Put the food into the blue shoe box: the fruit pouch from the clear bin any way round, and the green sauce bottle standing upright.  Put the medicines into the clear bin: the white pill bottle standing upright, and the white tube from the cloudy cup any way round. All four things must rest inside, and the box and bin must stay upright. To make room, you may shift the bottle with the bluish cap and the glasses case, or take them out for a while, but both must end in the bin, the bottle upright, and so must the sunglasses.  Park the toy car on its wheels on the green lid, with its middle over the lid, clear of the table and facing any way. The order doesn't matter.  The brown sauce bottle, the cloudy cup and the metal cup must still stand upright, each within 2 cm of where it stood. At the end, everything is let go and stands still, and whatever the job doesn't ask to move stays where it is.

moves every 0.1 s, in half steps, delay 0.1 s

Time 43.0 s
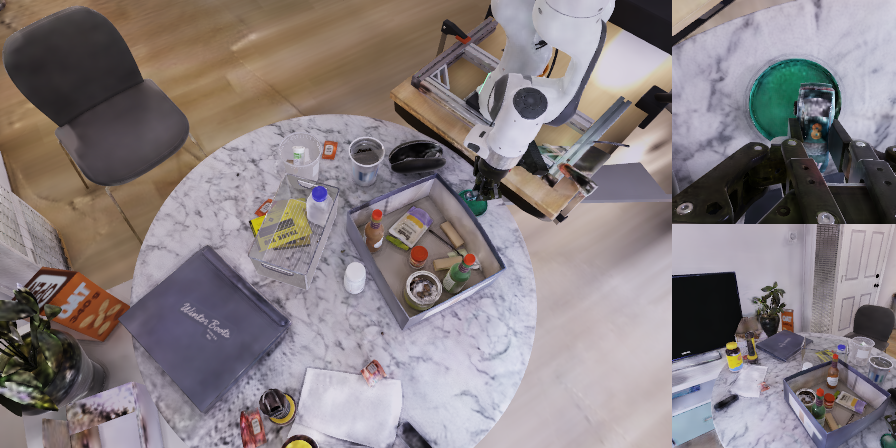C563 R595753403500600499514499401026e607586436

R501546508
R500542502
R500538498
R502538498
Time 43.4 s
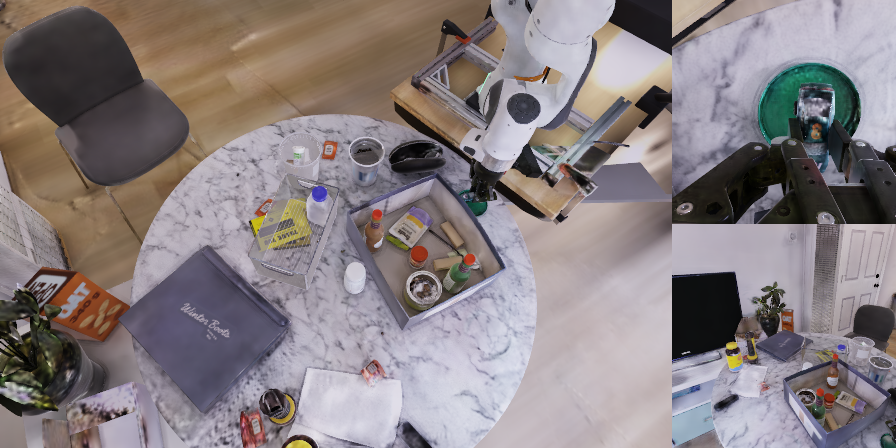C563 R595759405499600499515499401026e605591427

R502536498
R502526498
R504518497
R504508497
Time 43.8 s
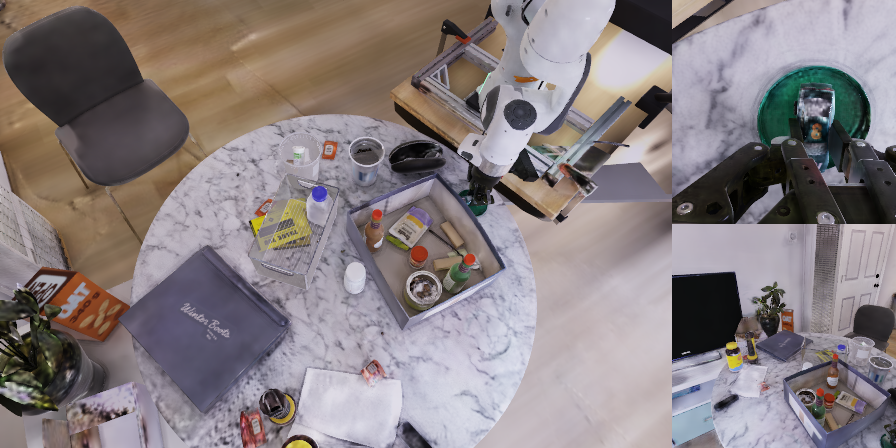C563 R595763405499600500516500401026e604595422

R503502495
R504500497
R504498497
R504500497
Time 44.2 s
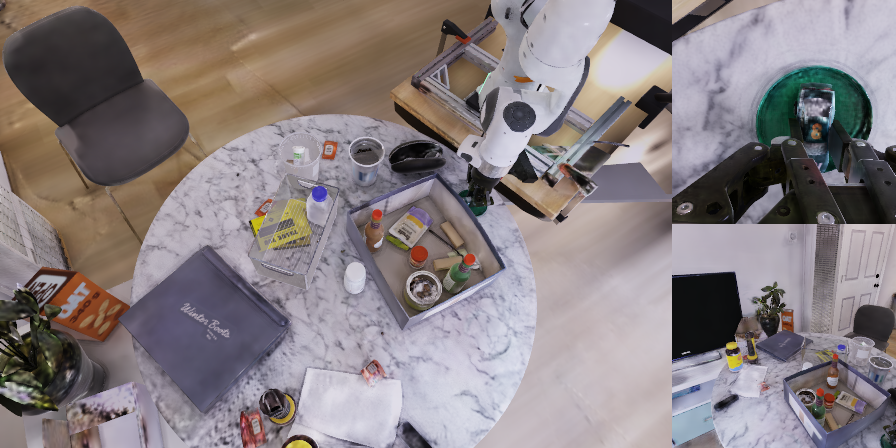C563 R595765405499600500516500401026e604596420

hold
hold
hold
hold
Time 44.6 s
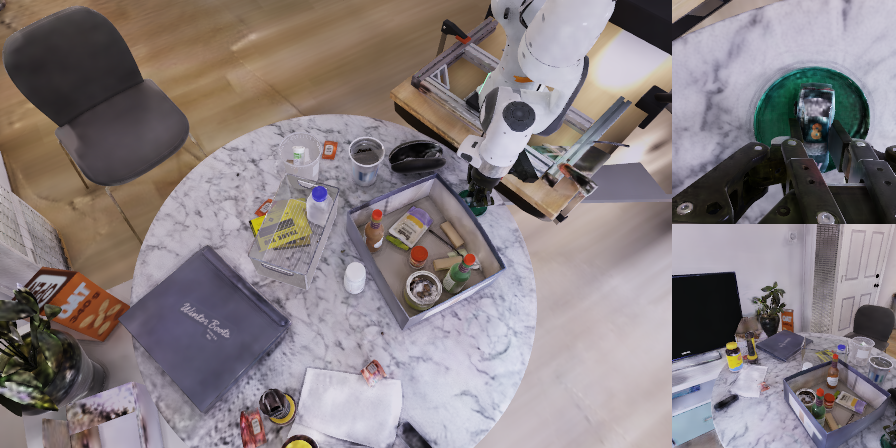C563 R595764405500600499516499401026e603597420

hold
hold
hold
hold
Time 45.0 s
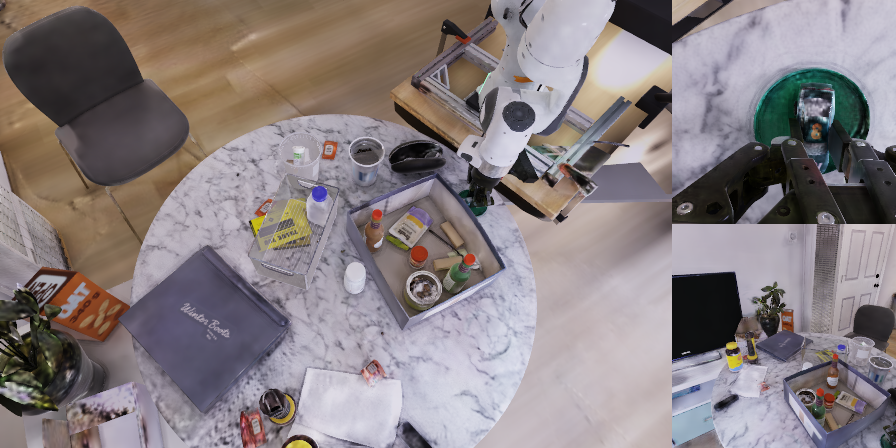C563 R595765405500600499516499401026e603597420

R500498500500500500517
R500498500500500500517
R500498500500500500517
R500500500500500500510
